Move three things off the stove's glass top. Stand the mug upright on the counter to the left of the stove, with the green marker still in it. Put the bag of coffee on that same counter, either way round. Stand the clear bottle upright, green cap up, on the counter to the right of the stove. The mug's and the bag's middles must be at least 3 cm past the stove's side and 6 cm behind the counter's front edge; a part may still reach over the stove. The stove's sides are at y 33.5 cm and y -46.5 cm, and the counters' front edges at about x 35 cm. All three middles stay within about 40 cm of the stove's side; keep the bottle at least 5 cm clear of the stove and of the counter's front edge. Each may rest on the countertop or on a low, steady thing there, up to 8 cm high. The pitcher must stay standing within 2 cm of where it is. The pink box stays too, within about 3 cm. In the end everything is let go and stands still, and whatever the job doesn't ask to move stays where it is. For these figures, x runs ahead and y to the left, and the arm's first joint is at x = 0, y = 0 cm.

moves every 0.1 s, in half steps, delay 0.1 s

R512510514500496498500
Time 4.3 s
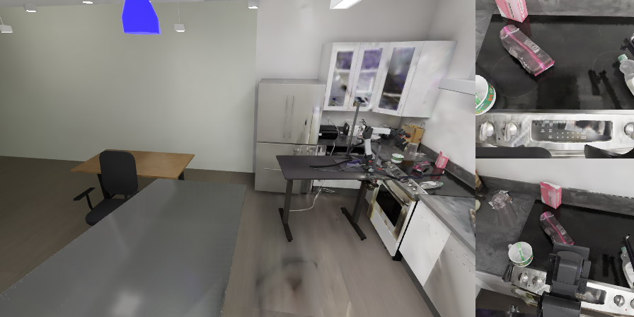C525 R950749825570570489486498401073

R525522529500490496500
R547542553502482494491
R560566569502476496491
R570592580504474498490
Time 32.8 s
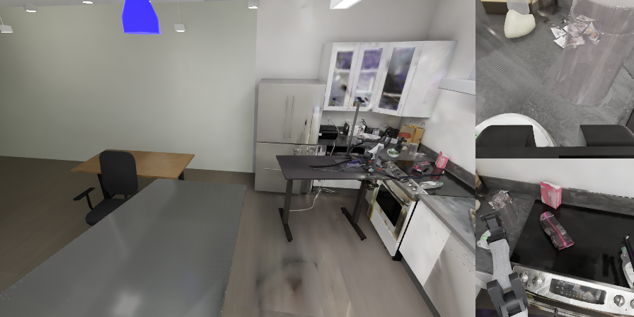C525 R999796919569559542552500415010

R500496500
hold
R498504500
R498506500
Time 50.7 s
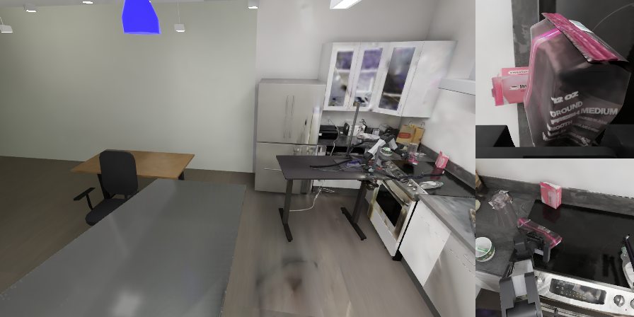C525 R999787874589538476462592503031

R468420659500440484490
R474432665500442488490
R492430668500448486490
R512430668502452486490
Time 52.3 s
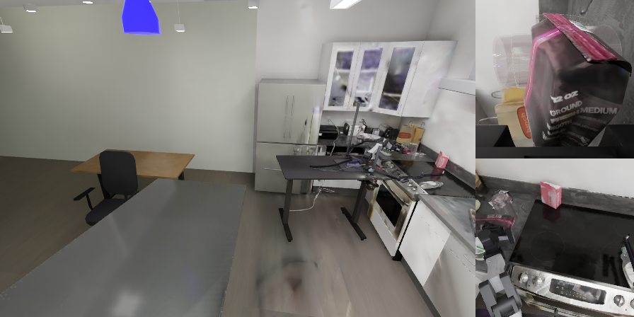C525 R999785937595519526482598496030

R468656497475492527490
R466656499473492529490
R464656499473492529490
R464656499473492529490
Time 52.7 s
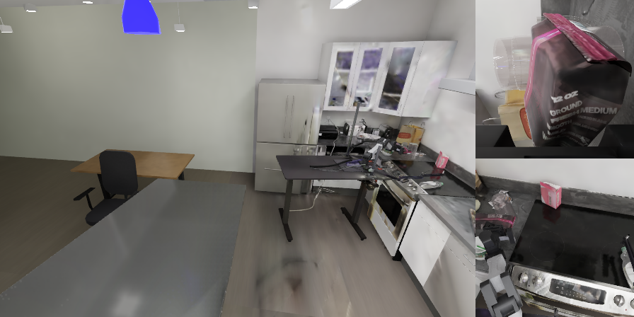C525 R999785936595517526483599497030

R464656499473492529490
R464654499473492529490
R464650499475492529490
R466632499477492528490
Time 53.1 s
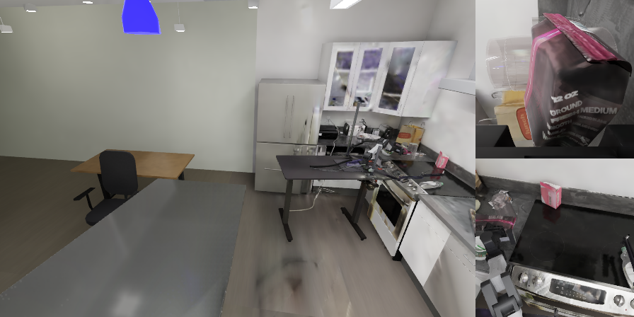C525 R999795935594522525479597492030

R474574503486494520490
R490498510494496504490
R490498508494496506490
R492498508494496506490
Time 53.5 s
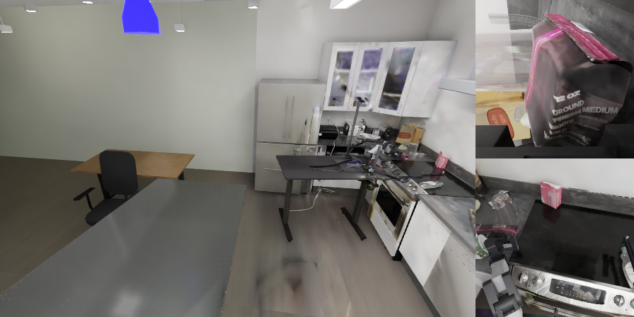C525 R999805935592528525474596488030

R492498508494496506490
R492498508494496506490
R492498506494496506490
R492500506496496506490
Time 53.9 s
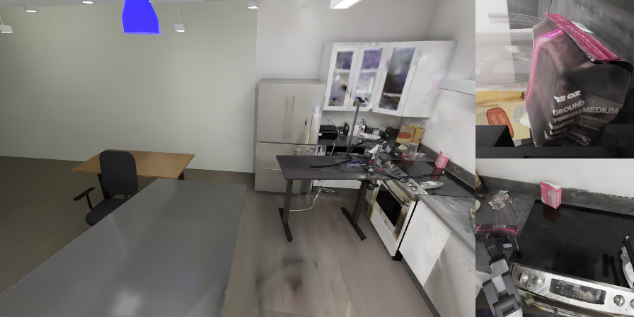C525 R999805935592529525473596488030

R494500504496496504490
R496502502
hold
hold
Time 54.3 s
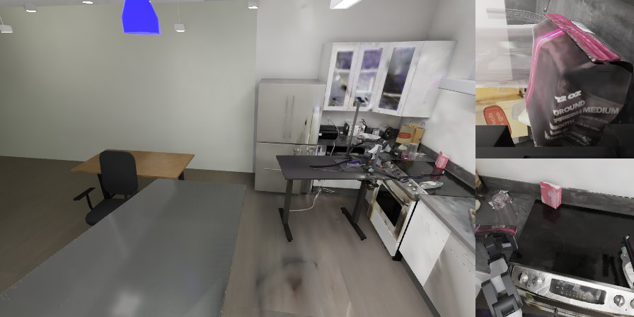C525 R999805936591531526471595486030

hold
hold
hold
hold
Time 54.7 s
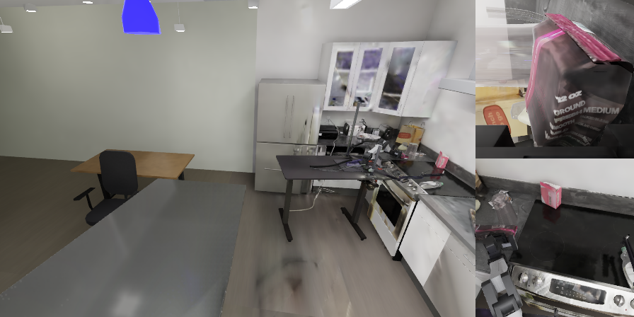C525 R999805936591531527471595486030

R500502498500500500532
R500502498500502500532
R500502498500502500531
R512478498508504494509
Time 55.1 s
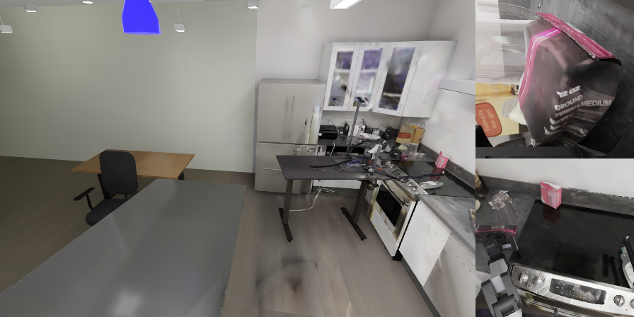C525 R999807936590535527470593479060

R500500500500500500500
hold
hold
hold
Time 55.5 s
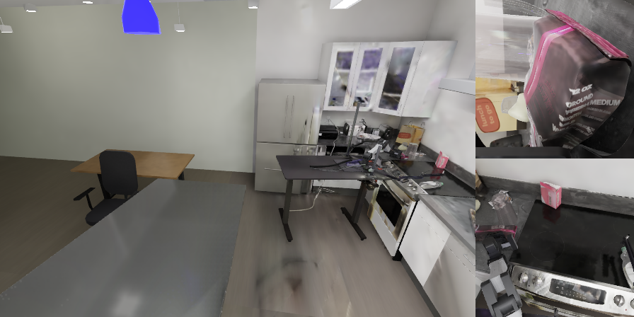C525 R999807936589535528471593476060

R502500498506504502500
R502500498508504502500
R496488492512508502500
R488476488516510500500
